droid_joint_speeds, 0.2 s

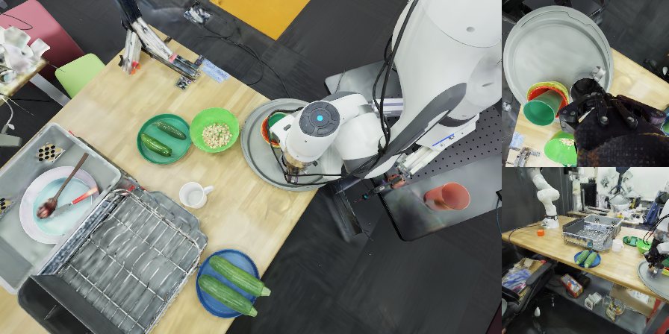R joints 0 20 -1 -149 -5 170 30, 431 -4 80, 0 0 -100, 46 89 -1, 5. Camera 615 165 854, -9 -27 -96, -94 33 0

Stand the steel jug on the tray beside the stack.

[0.00, 0.00, 0.00, 0.00, 0.00, 0.00, 0.00, 0.99]
